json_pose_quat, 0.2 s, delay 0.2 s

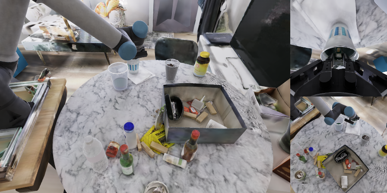R 576 392 127, -11 59 -80, -98 -18 0, 24. Camera 516 -519 623, 11 72 -69, 99 -15 0
{"arm": {"position": [0.576, 0.392, 0.127], "rotation": [0.201, -0.728, 0.608, 0.245], "gripper": 0.024}}

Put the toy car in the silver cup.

{"arm": {"position": [0.575, 0.390, 0.120], "rotation": [0.199, -0.727, 0.610, 0.246], "gripper": 0.014}}
